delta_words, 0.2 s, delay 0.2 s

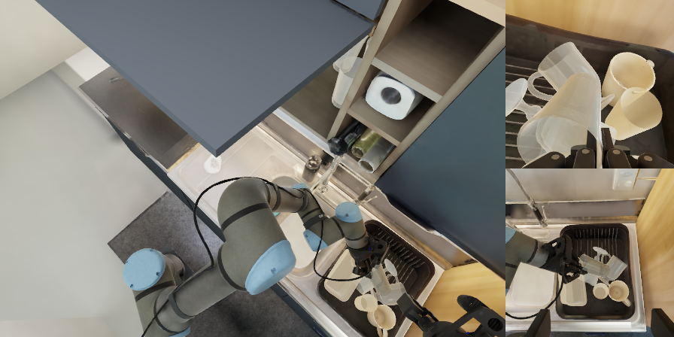R 365 678 -10, 30 89 35, 73 1 -68, 88. L 421 1115 118, 40 74 -55, -63 -21 -75, 7. Camera 1290, 0 90 44, 100 0 0

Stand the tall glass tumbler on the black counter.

L up 5 tipaway 0 close 7
